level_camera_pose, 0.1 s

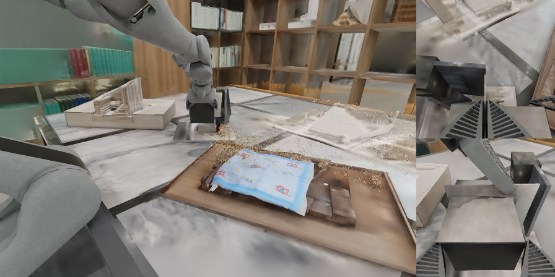R -27 261 985, -1 62 79, 100 0 2, 116. L 12 217 1079, 60 80 2, 4 0 -100, 4. Camera 433, 0 39 92, 100 0 0
R493565496499562579600500502116 L503554520560580502504500400004

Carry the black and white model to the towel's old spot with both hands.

R493565496499562579600500502113 L503554520560580502504500400000
